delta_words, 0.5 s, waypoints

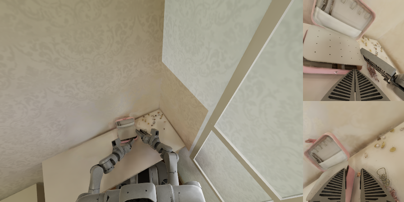R -122 1183 627, -64 36 68, 71 62 34, 38. L -165 1177 540, 38 56 73, 81 -58 3, 0. Camera 1214, -1 78 63, 100 1 0

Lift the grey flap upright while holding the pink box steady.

R left 5 up 7 near 4 tipnear 8 cw 5 tipleft 10 open 1 L left 3 down 5 near 2 tipnear 1 tipleft 1
